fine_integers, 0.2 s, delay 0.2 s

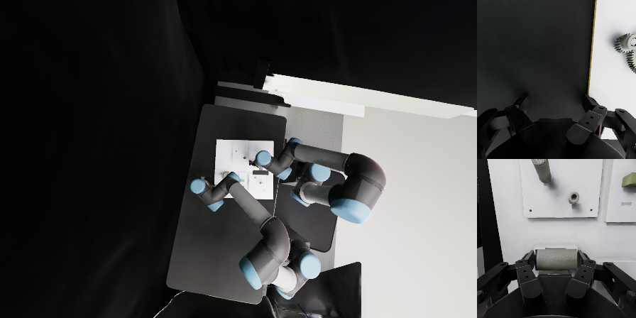R 323 -253 32, -3 0 -100, 99 13 -3, 64. L 639 -60 7, 0 0 -100, -99 -13 0, 85. Camera 434 -82 1293, 2 -14 -99, -99 -16 0
32343,-25283,3225,-20584,-23418,342,6425,63869,-6012,687,23573,-20713,25,8481

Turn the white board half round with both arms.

32713,-25355,3210,-20040,-23964,266,2403,62875,-4746,1189,24075,-20112,-15,8490
